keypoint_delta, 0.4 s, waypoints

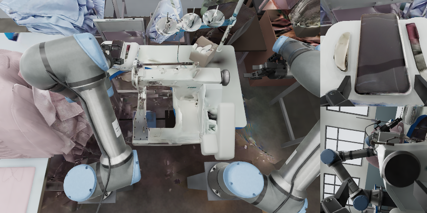R 428 772 509, -100 0 -2, 0 99 17, 87. L -278 938 710, 7 71 71, 99 0 -11, 87. Camera 997, 0 92 39, 100 0 0

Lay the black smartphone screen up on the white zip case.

R500500500499496499500505501 L501367477504501500495501501
